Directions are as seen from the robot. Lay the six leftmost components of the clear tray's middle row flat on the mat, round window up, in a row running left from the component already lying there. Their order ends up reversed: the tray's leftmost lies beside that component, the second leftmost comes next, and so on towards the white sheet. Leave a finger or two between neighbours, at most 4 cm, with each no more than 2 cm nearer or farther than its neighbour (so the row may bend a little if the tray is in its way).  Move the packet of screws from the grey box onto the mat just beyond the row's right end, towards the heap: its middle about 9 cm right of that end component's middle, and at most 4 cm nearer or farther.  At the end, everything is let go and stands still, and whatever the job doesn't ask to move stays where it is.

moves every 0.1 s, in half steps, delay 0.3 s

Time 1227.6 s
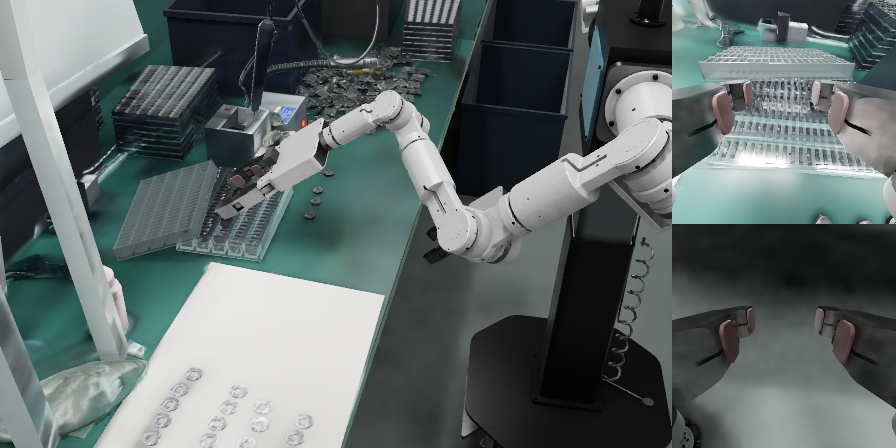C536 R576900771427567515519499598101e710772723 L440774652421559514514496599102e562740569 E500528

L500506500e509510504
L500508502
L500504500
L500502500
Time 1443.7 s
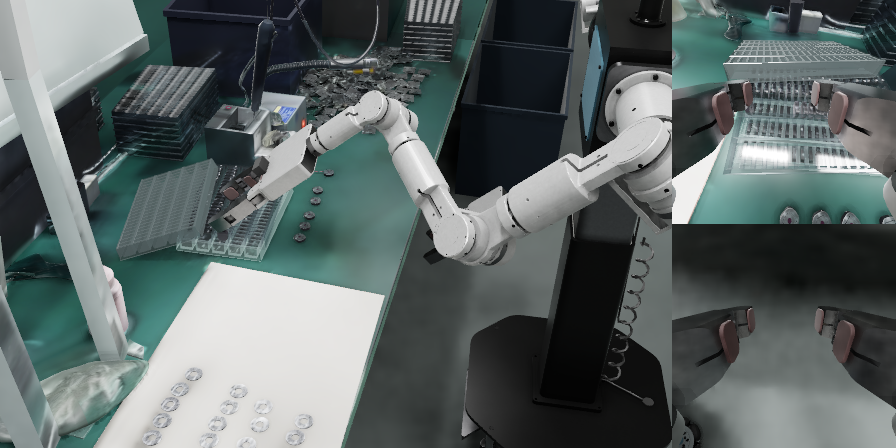C536 R576900771427567515519499598101e710772723 L437776642425565513514496599102e559738563 E500528

hold
hold
hold
hold
hold
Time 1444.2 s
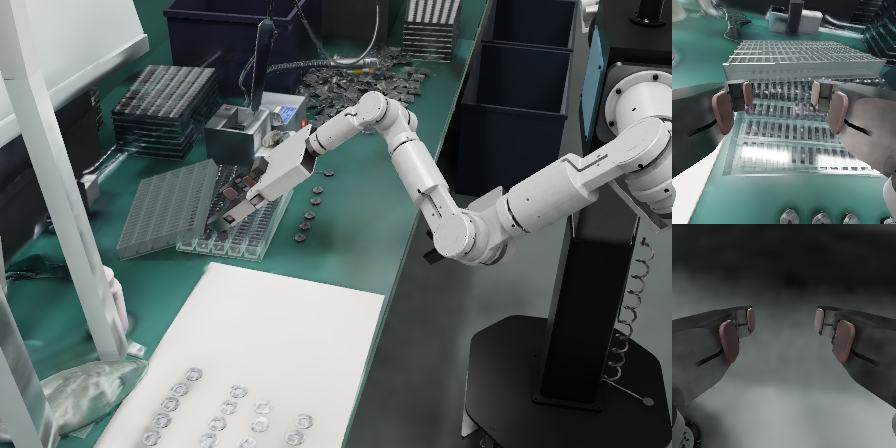C536 R576900771427567515519499598101e710772723 L437776642425565513514496599101e559737564 E500528

hold
L500498502499498494500
L500496502498498488500
L500494502501500494500
L500496502
L498502500
L496502501
Le493490493
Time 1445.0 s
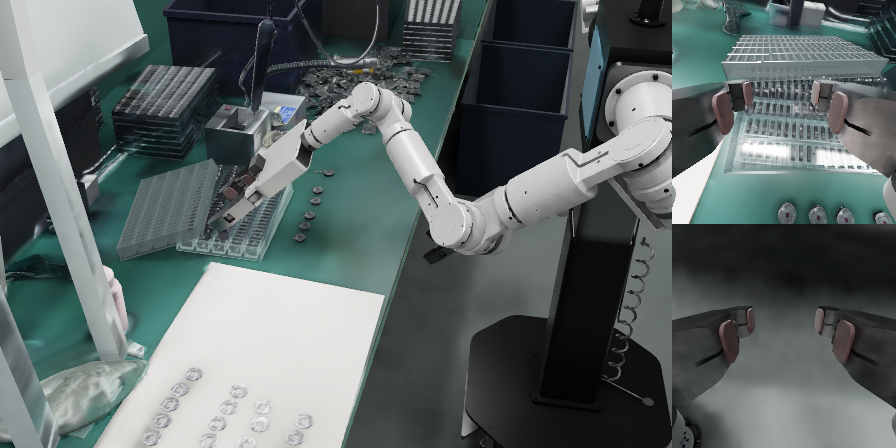C536 R576900771427567515519499598101e710772723 L437776642429569512514496599102e557733566 E500528

Le493490493
L500498498499500496500
L502498500498500492500
L500494500
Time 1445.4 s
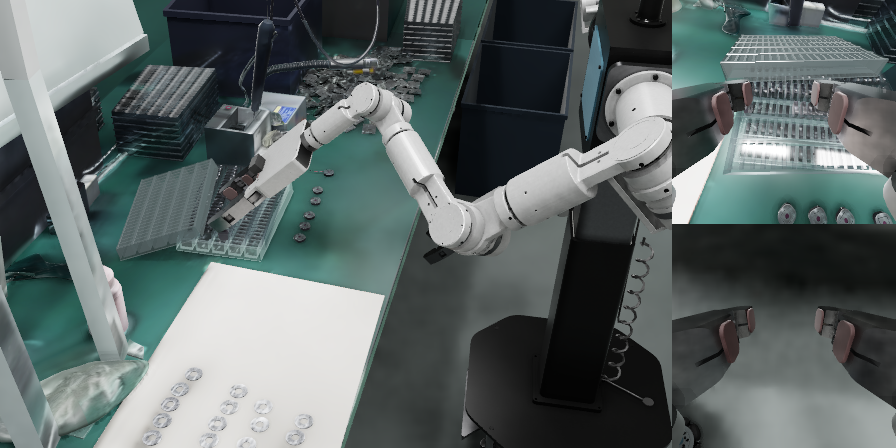C536 R576900771427567515519499598101e710772723 L437776642429570512514496599101e556732566 E500528

L500496500
L498500500
L496502503
hold
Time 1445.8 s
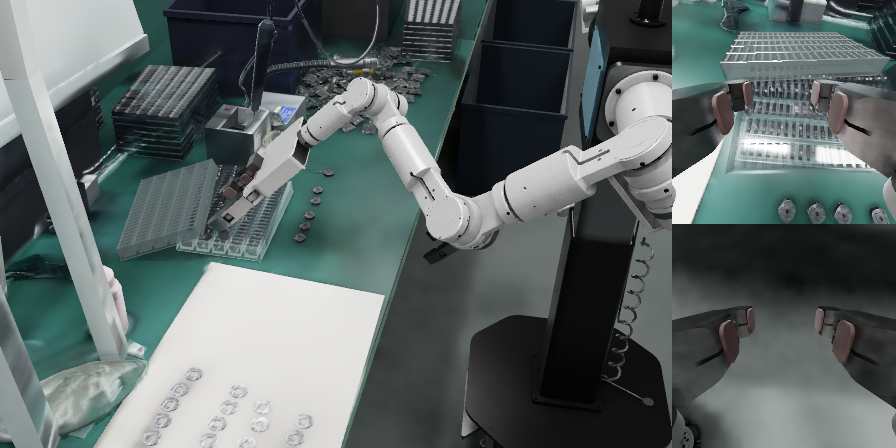C536 R576900771427567515519499598101e710772723 L437776642431571512514497599101e555730566 E500528

Le495492493
Le495492493
hold
hold
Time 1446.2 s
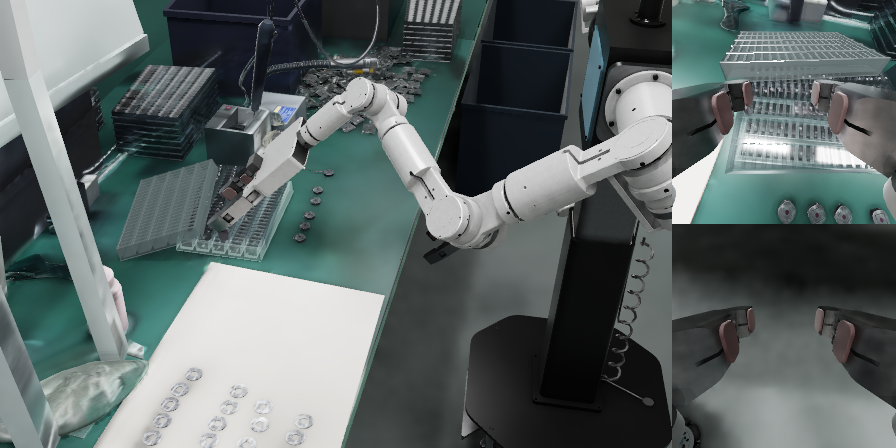C536 R576900771427567515519499598101e710772723 L437776642431572512513496599102e555729566 E500528

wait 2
L502498498
L503496495
L498494498
L494492501
L492488502
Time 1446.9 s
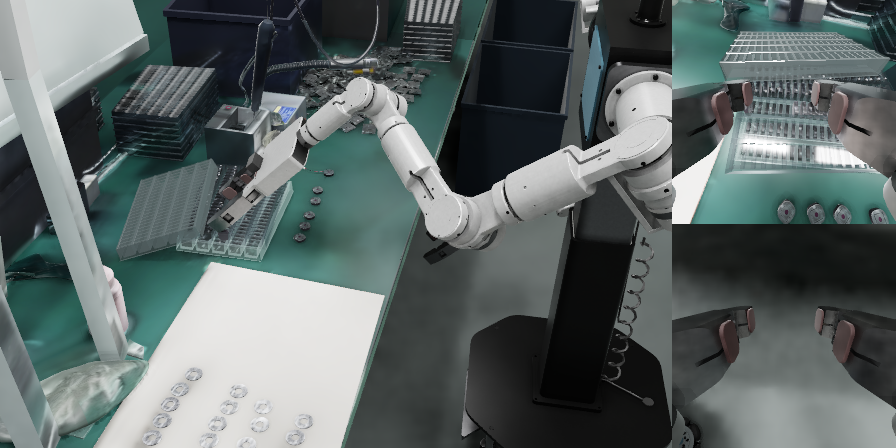C536 R576900771427567515519499598101e710772723 L437776642431572512513496599101e555729566 E500528

L490486502
L490484502
L492484500e489478498
L502484498502500512500e503522475
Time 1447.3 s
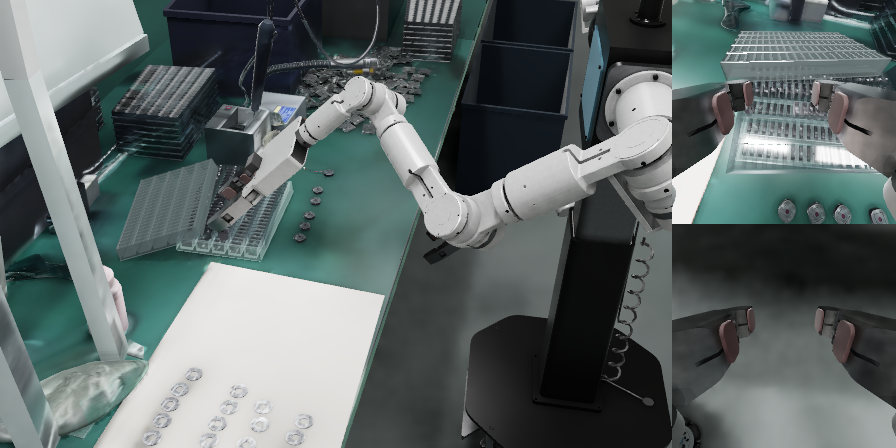C536 R576900771427567515519499598101e710772723 L436776642432572512513496599101e554728565 E500528

L509484496503500524500
L513500493502502520500
L510506498503502514500
L503504493502500512500e529550490
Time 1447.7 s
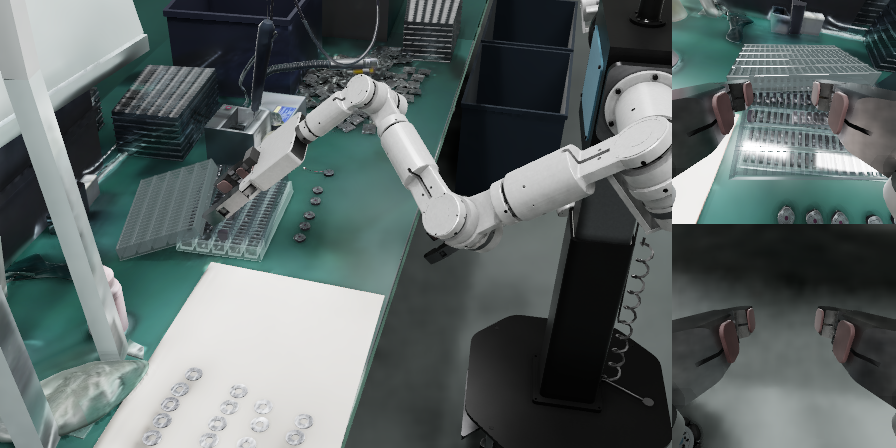C536 R577900771427567515520499598101e710772723 L436772642425565513514496599101e555732562 E500528

L503504493500500512500e534552495
L506506499501500506500
L504504499
hold
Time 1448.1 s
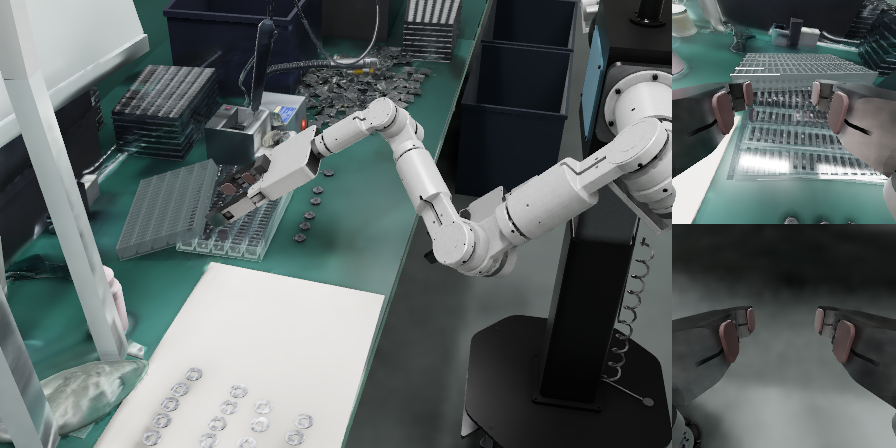C536 R577900771427567515520499598101e710772723 L436772641419557513514496599101e559740559 E500528

hold
hold
L500496500
L504496501
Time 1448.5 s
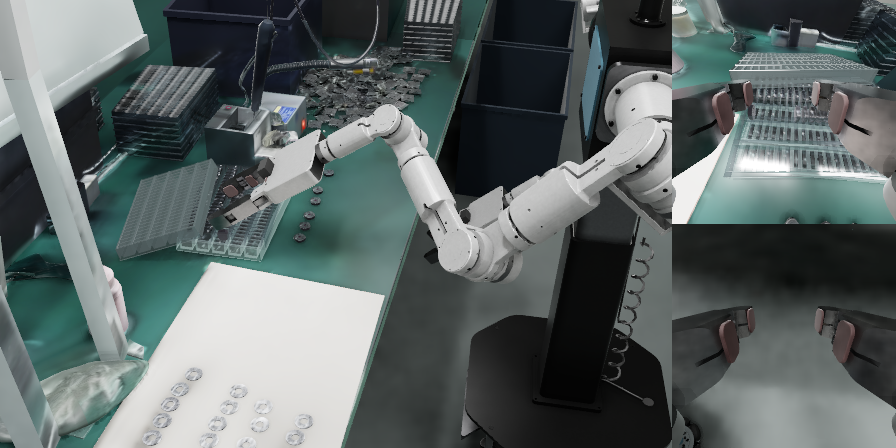C536 R577900771427567515520499598101e710772723 L437773641419557514514496599101e561743558 E500528

L505498503
L504498501500500498500
L506498501e509506516
L504500501e511508516
L505502503500500498500
L504504501
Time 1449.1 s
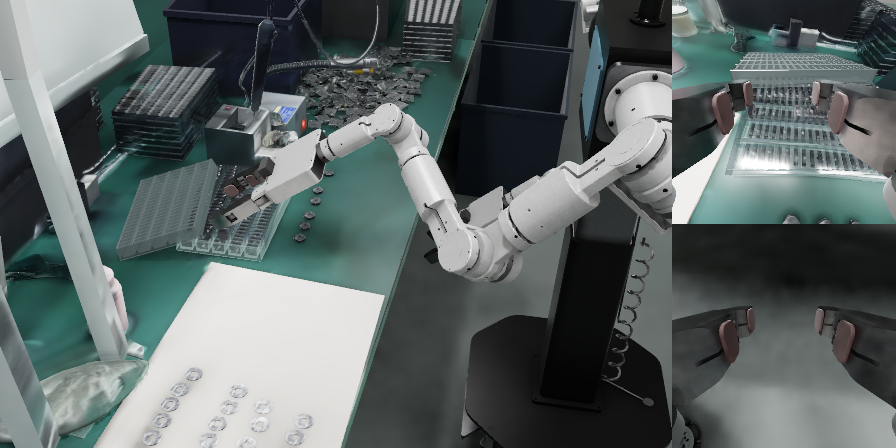C536 R577900771427567515520499598101e710772723 L437772641419557514514496599101e561743559 E500528

L504502501500500498500
L504502501
hold
L500500500
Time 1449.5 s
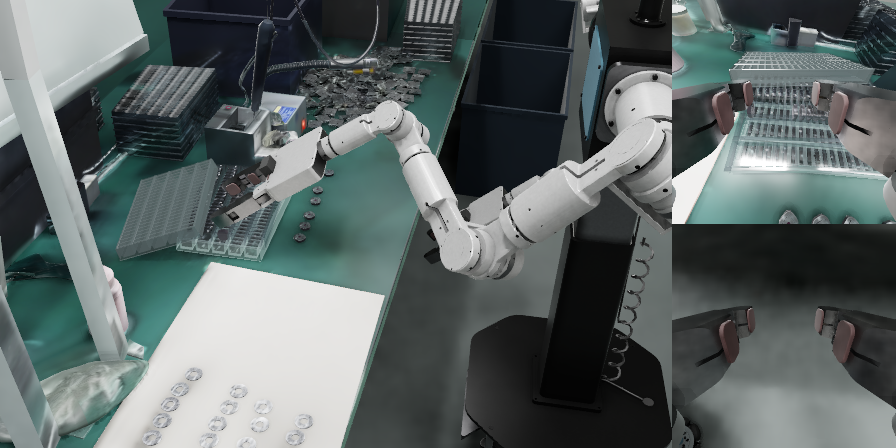C536 R577900771427567515520499598101e710772723 L439773641420558514514496599101e562744561 E500528

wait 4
L500504500
L500506500
L500506500
L502506500
hold
L500504500
L498504500
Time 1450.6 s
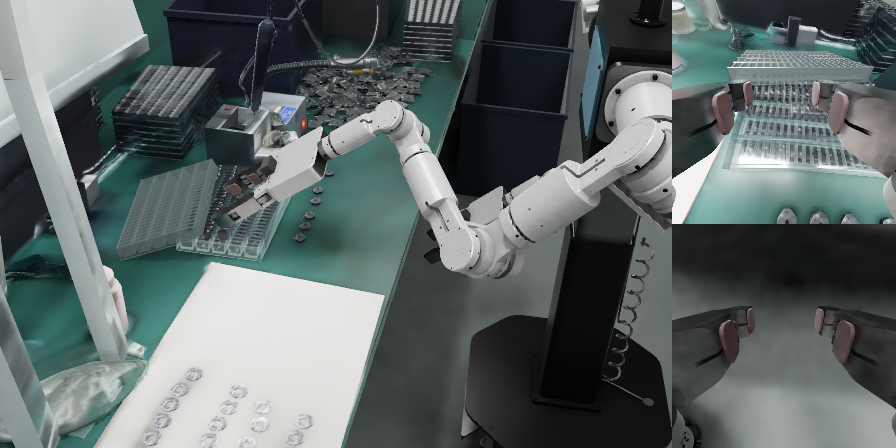C536 R577900771427567515520499598101e710772723 L439773642420559514514496599101e562744561 E500528

L500506500
L500504500
L500506500
L500506500
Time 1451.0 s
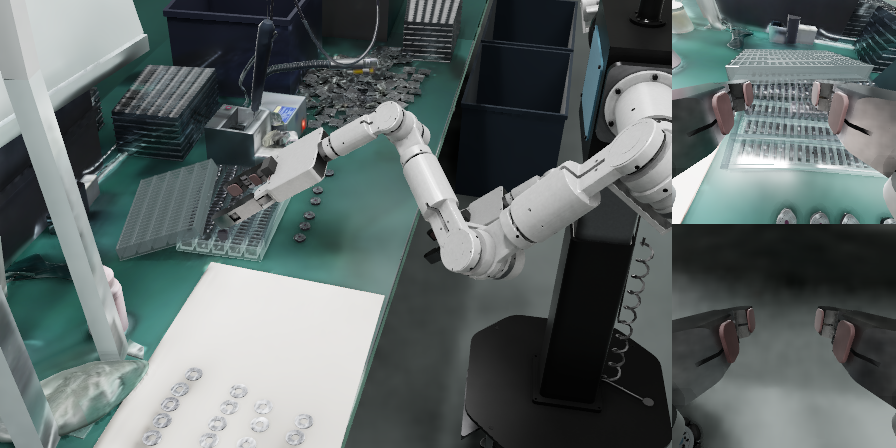C536 R577900771427567515520499598101e710772723 L439774642420558514514496599101e563745561 E500528

L500506500
hold
L502504500
L502506500
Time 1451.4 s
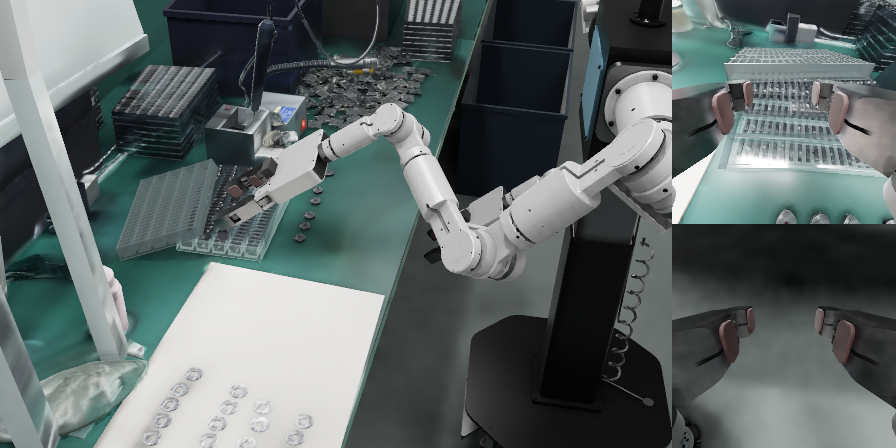C536 R577900771427567515520499598101e710772723 L439775642420558514514496599101e563745561 E500528

hold
hold
hold
hold
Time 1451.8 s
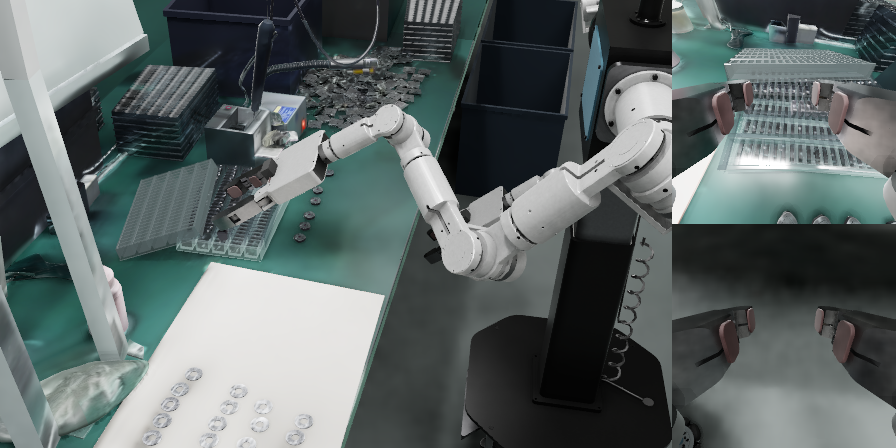C536 R577900771427567515520499598101e710772723 L439775642420558514514496599101e563745561 E500528

L497502496
L497502495
L497502496
L498502498500500502500
L498502498
L498502500500500502500
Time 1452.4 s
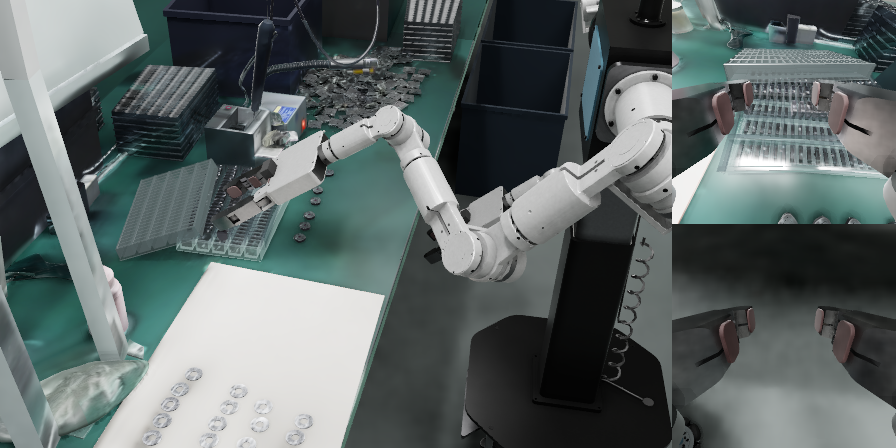C536 R577900771427567515520499598101e710772723 L438775642420558515515496599101e563746560 E500528

L498500500e513514504
L498502498500500502500e513514504
L498504500
L498504500
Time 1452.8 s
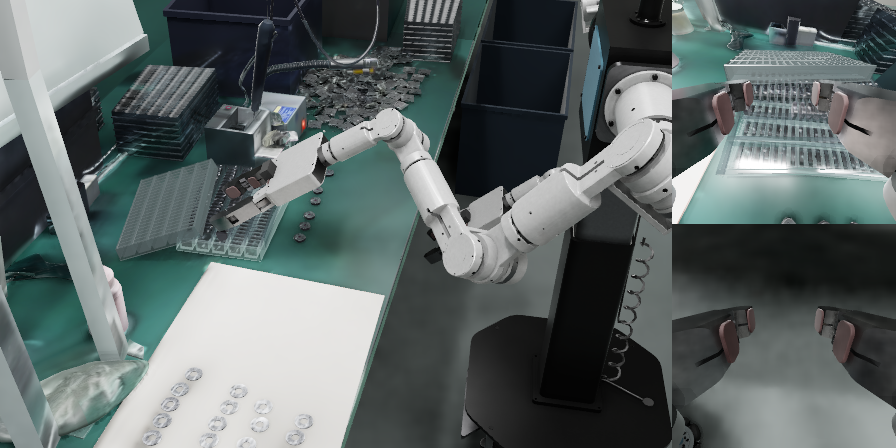C536 R577900771427567515520499598101e710772723 L438775642419556514515496599101e564747560 E500528

L496502501
hold
hold
hold
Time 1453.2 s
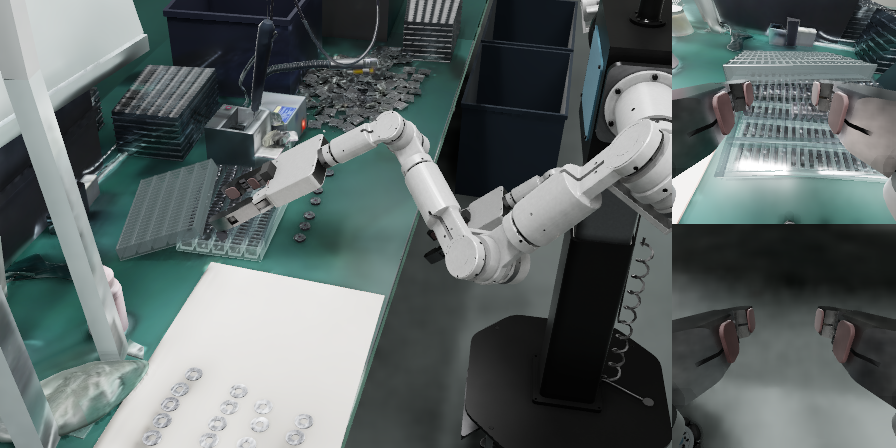C536 R577900771427567515520499598101e710772723 L437776642418556515515496599102e565748560 E500528

L502500500
L504498499
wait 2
L498502500
L496502501
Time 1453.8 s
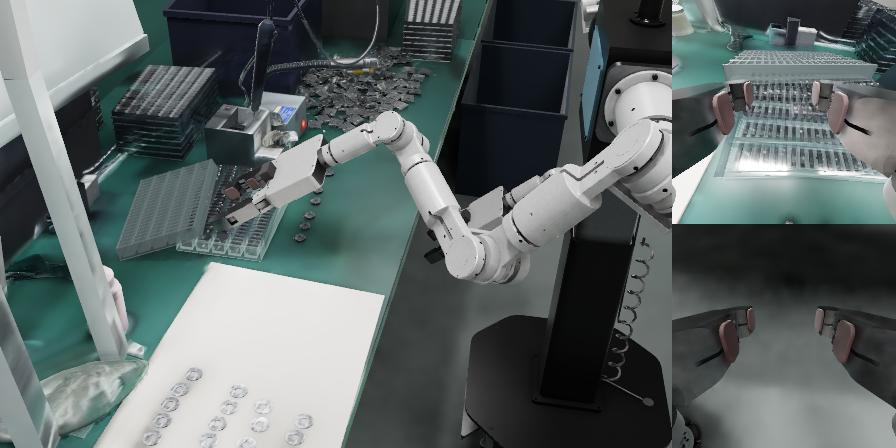C536 R577900771427567515520499598101e710772723 L437776642418556515515496599102e565748560 E500528

hold
hold
hold
L502498498
L504498497
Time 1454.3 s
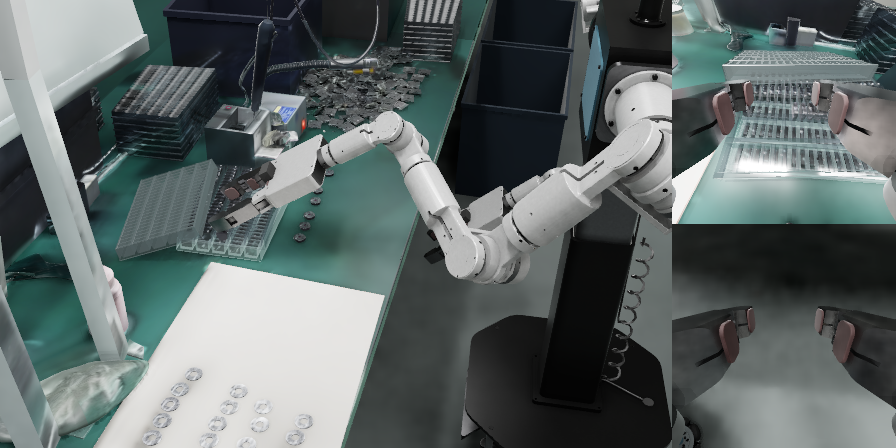C536 R577900771427567515520499598101e710772723 L437776642418556515515496599102e565748560 E500528

hold
hold
L498500500
L496502501
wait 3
L502498500
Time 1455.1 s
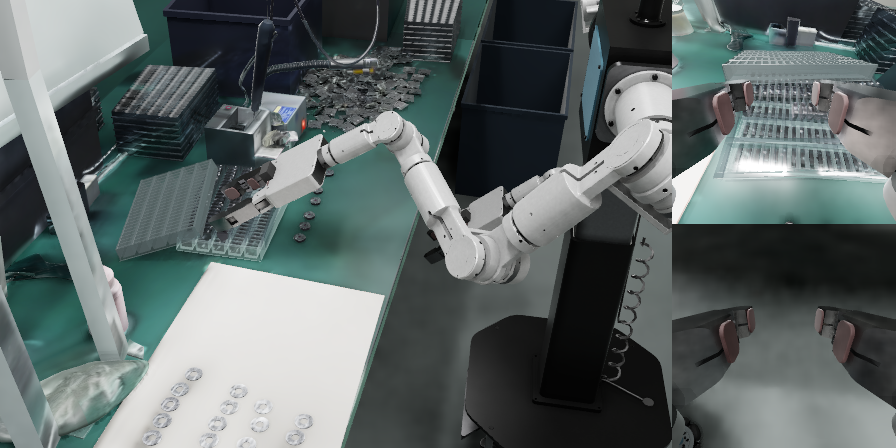C536 R577900771427567515520499598101e710772723 L437776642418556515515496599101e565748560 E500528

L504498501
hold
hold
L498502500
L496502499
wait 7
L500500500
L502500502
L498496502
L494492501
L494486499
L492484500
L494486501
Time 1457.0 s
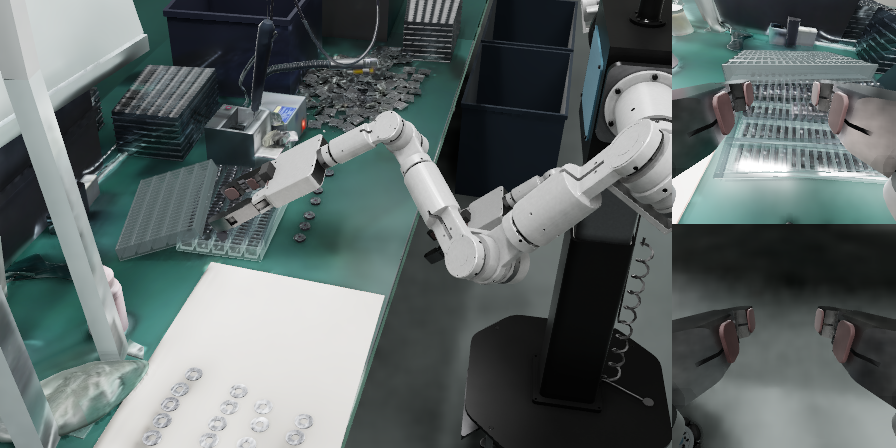C536 R577900771427567515520499598101e710772723 L437776642418556515515496599101e564747561 E500528

L496484501
L500488502
L504494499
L504498499
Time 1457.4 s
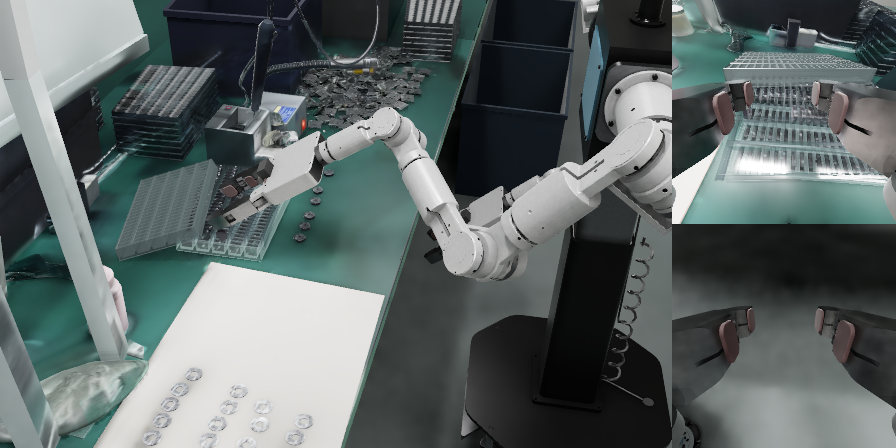C536 R577900771427567515520499598101e710772723 L436774642419556514514495599101e564746561 E500528

L504498499
L504496499
L504498501
L504498501
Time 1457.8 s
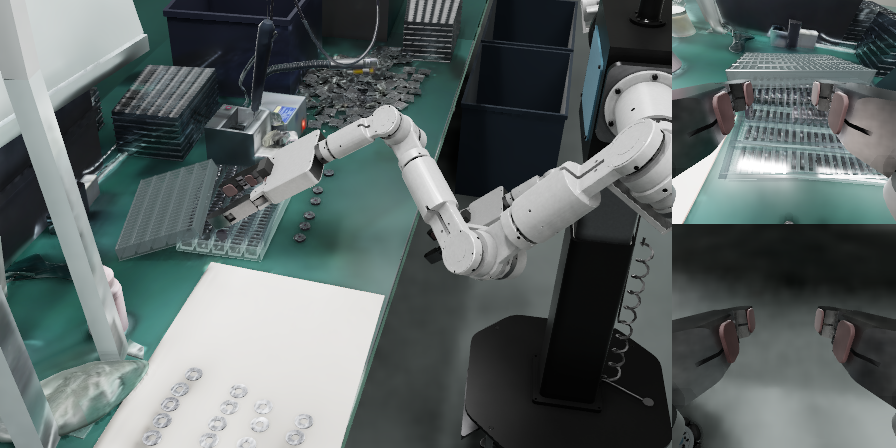C536 R577900771427567515520499598101e710772723 L436773642419557514514495599101e564746561 E500528

L504498499
L504500499
L504500499
L506500499
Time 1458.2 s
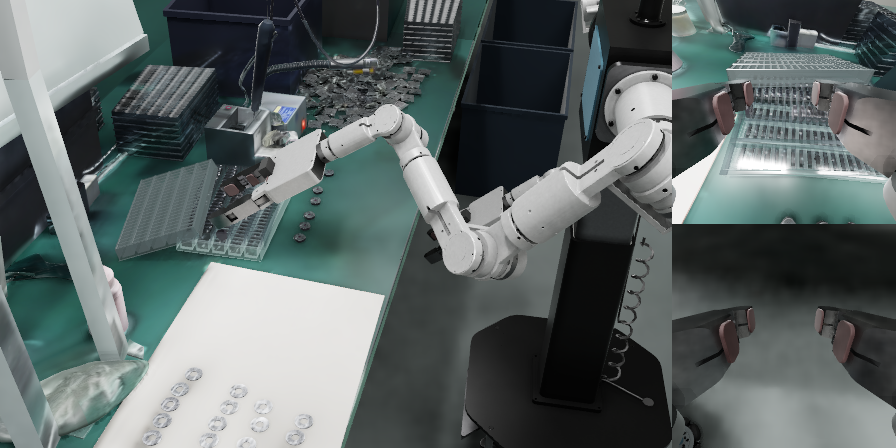C536 R577900771427567515520499598101e710772723 L438773642419557514514495599101e564746561 E500528

L506500499
hold
hold
hold
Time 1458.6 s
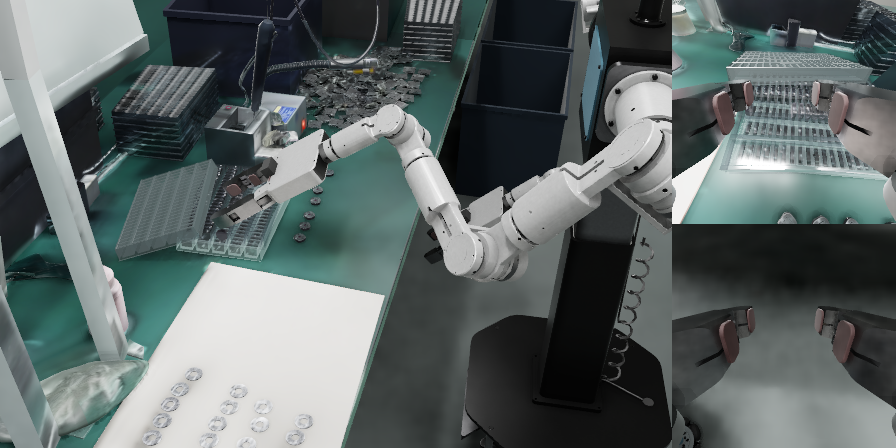C536 R577900771427567515520499598101e710772723 L439773642419557514514495599101e564747561 E500528

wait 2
L500500500
L500504498
L501504496
L502504498
L500504500
L500506500
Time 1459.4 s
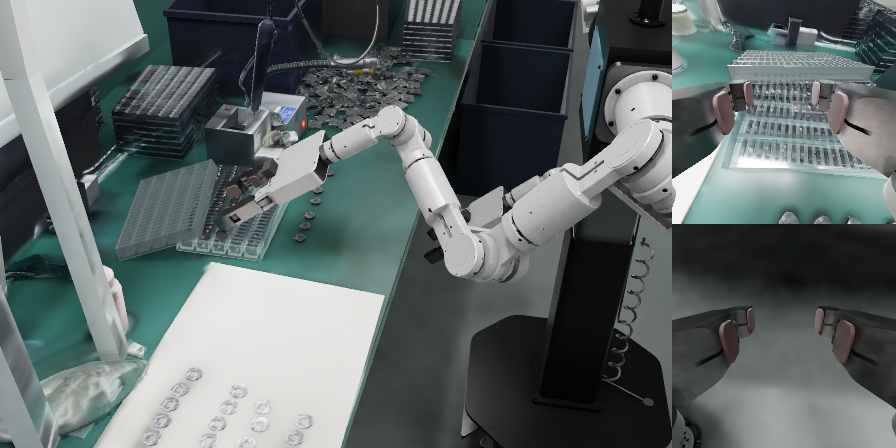C536 R577900771427567515520499598101e710772723 L439774641419557514514495599101e565747561 E500528

L500504500
L500506500
L500506500
L500506500
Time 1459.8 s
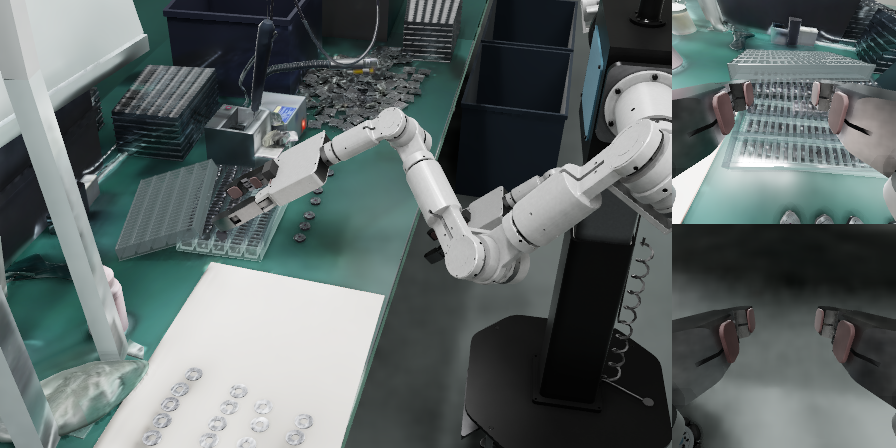C536 R577900771427567515520499598101e710772723 L439774641419557514514495599101e565748560 E500528

hold
L500504500
L500504500
hold
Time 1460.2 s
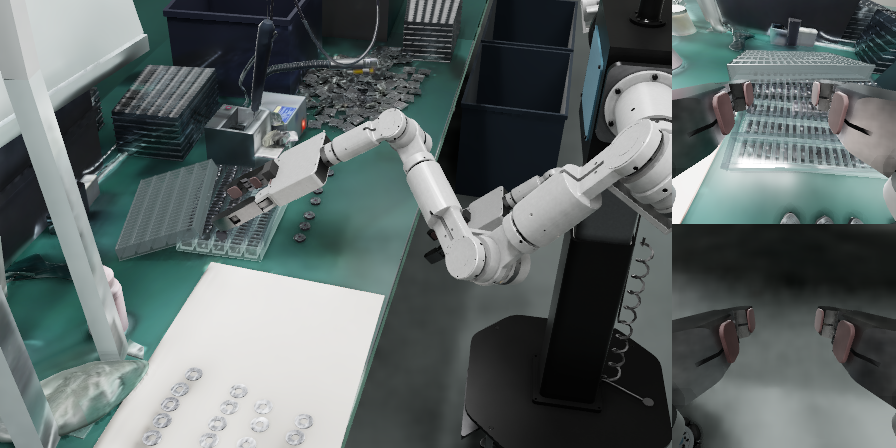C536 R577900771427567515520499598101e710772723 L439774641419556514514495599101e565748560 E500528

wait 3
L500504502
L499506504499500496500
L496504503
L496500501499500496500
L498502500499500494500
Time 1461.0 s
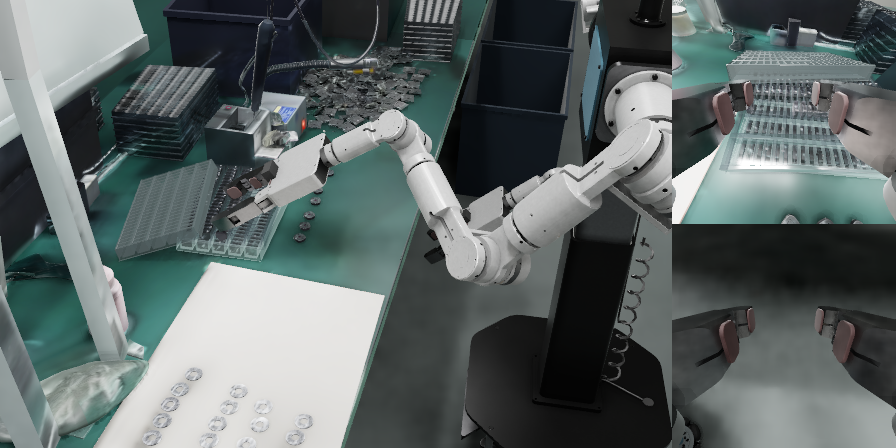C536 R577900771427567515520499598101e710772723 L438775642419556514515496599102e565748560 E500528

L496498501
L496500501499500496500
L496502501499500494500
L496500501
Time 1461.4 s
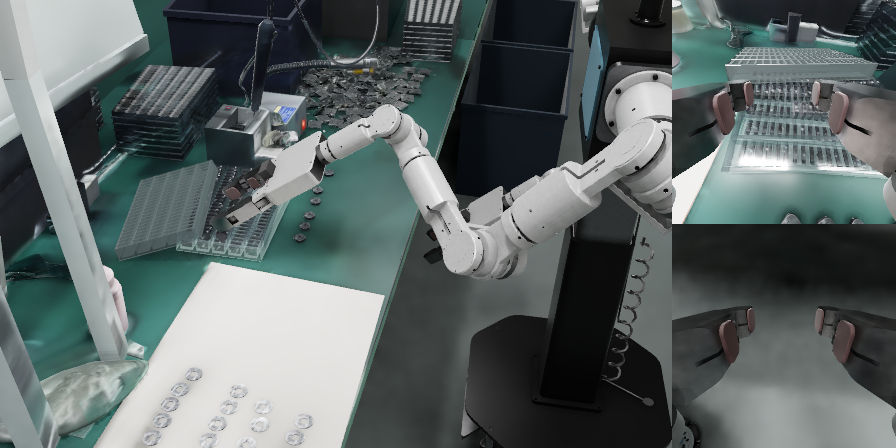C536 R576900771427567515520499598101e710772723 L438775642421559514515496599102e563745562 E500528

L496500501
L498502500
L498504500
Le495494493
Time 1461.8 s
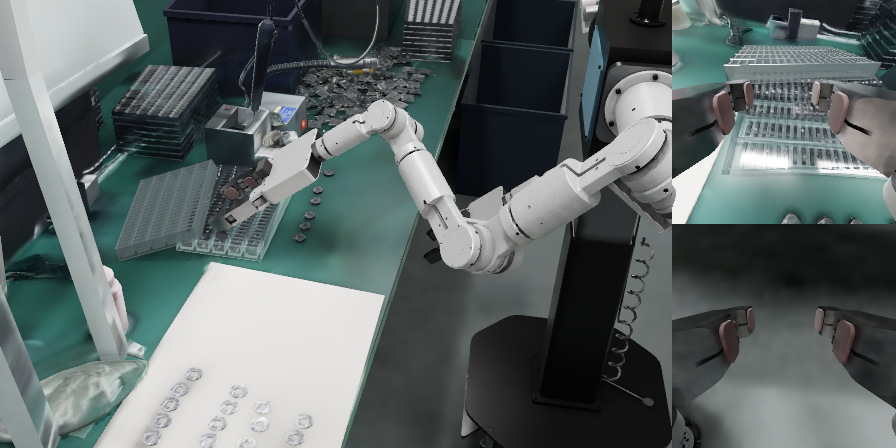C536 R576900771427567515520499598101e710772723 L437775642422561514515497599101e562743563 E500528

Le495494493
L500498500
L504496499
hold
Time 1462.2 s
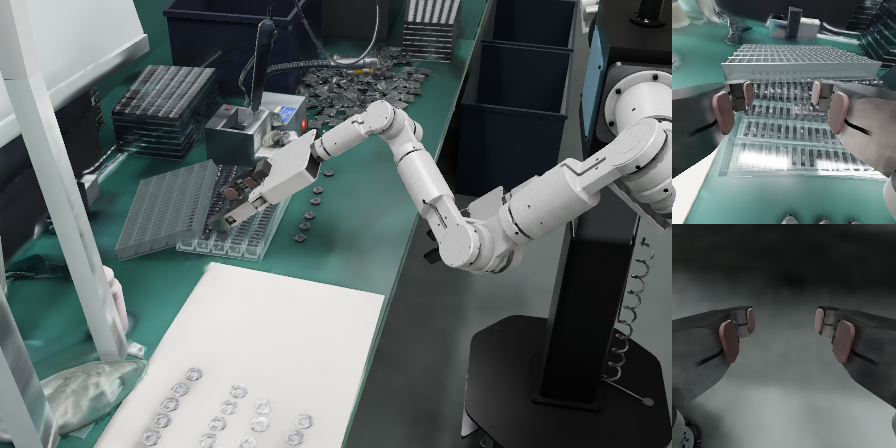C536 R576900771427567515520499598101e710772723 L437776642422561514514496599101e562743562 E500528

hold
L498502502
L496504501
hold
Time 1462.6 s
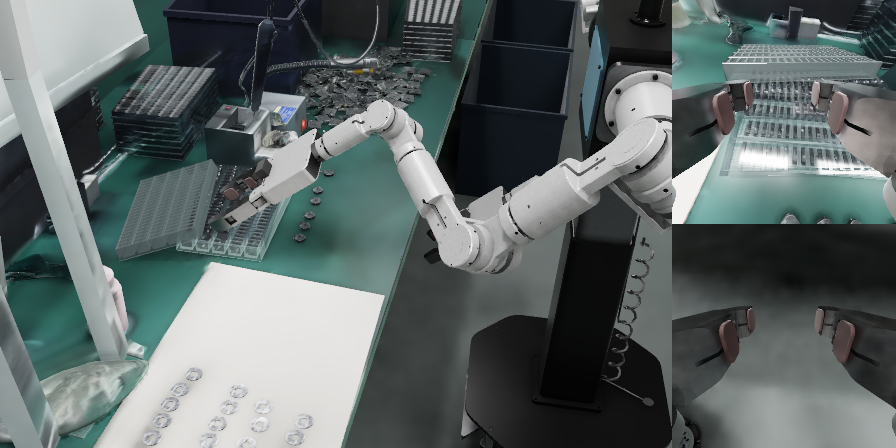C536 R576900771427567515520499598101e710772723 L437776642422561514514496599101e562743562 E500528

hold
L502498500
L504496499
hold
hold
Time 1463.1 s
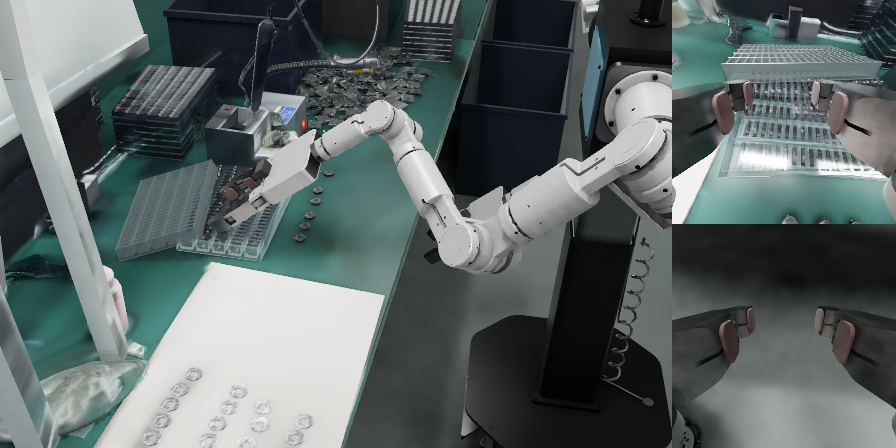C536 R577900771427567515520499598101e710772723 L437776642422561514514496599102e562742562 E500528

L498502500
L496504503
hold
hold
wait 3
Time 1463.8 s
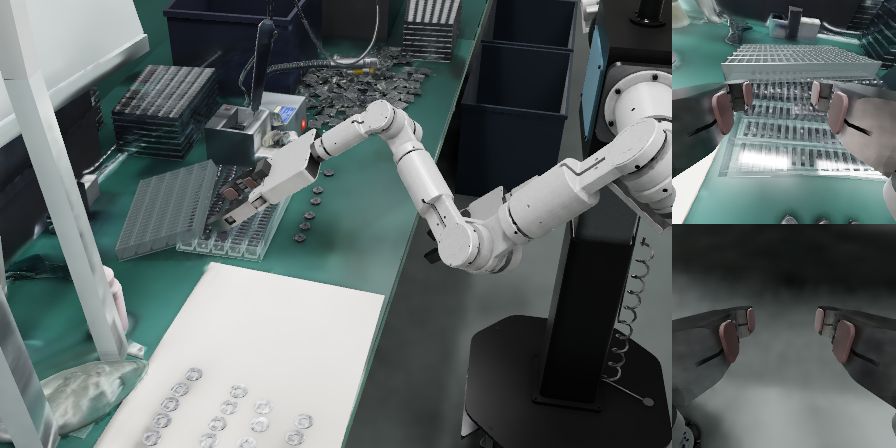C536 R577900771427567515520499598101e710772723 L437776642422561514514496599101e561742562 E500528

hold
L500496498
L502494498
L498492500
L494490501
L492486502
L490486502
L492486500
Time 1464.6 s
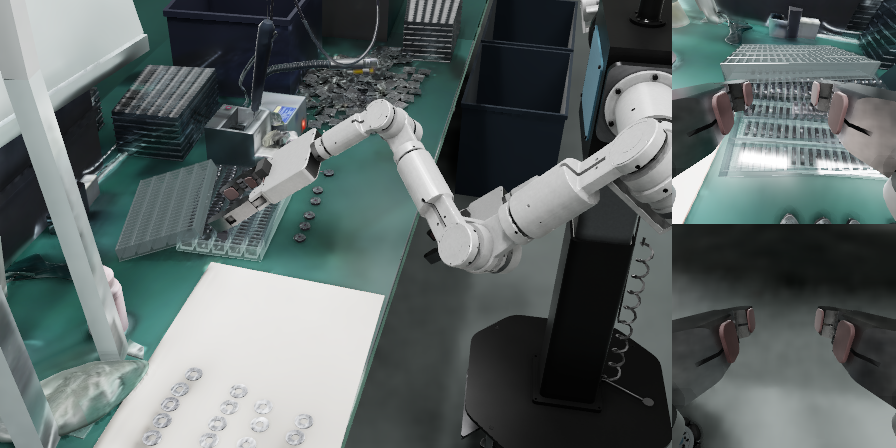C536 R576900771427567515520499598101e710772723 L437776642423562514514496599101e561742562 E500528

L494484501
L498488502
L504494499
L506496499500500502500
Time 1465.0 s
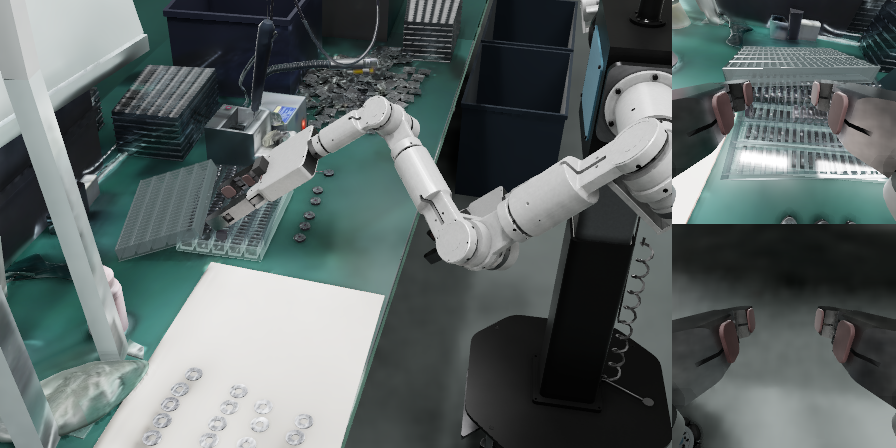C536 R576900771427567515520499598101e710772723 L435773642423562514514496599101e560740563 E500528

L504498497
L504500499e498502490
L504498499
L504496497498500502500
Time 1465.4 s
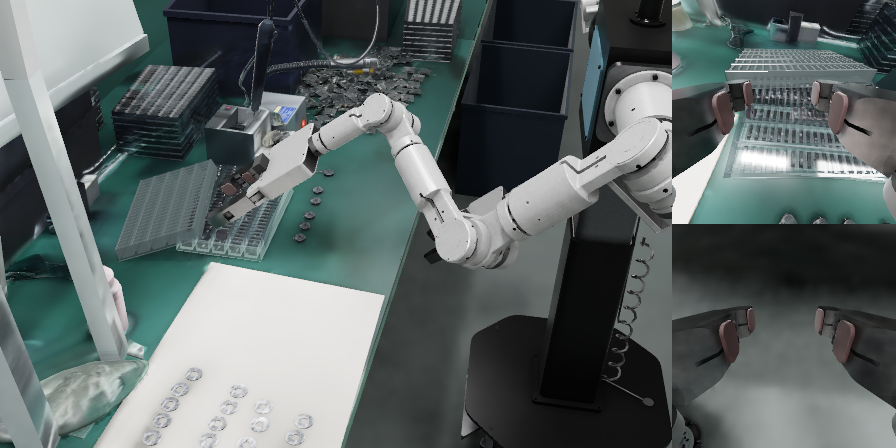C536 R576900771427567515520499598101e710772723 L436773642422562513514496599101e560740563 E500528

L504498499
L502498500500502502500
L504500499
L505502497500500502500
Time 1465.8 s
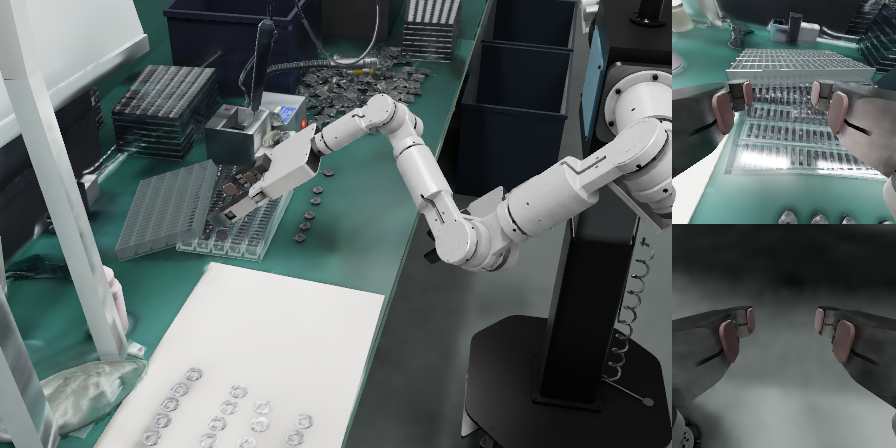C536 R576900771427567515520499598101e710772723 L437773642422561513514496599101e560741562 E500528

L504500499
L504500499500500502500
hold
hold
